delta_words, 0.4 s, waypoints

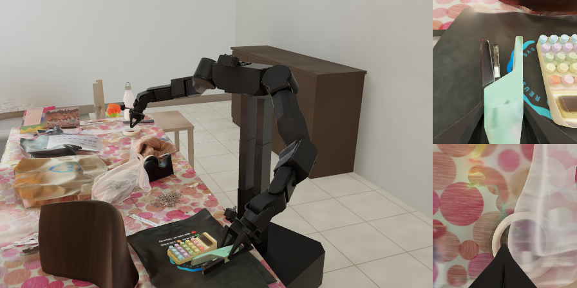R -480 726 2290, -39 91 -16, -41 -1 91, 0. L 31 726 1056, -64 64 -44, -57 0 82, 42. Base. Camera 778, 0 34 94, 100 0 0

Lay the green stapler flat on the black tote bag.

R tipaway 0 L right 2 down 11 near 2 tipaway 0 close 42 B500500500
